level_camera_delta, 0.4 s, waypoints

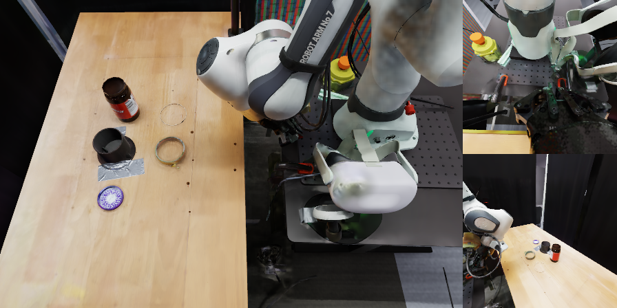R 165 654 386, 63 78 1, 3 -1 -100, 9. Camera 743, -1 89 45, 100 1 0

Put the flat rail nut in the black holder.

R350476504501501519491
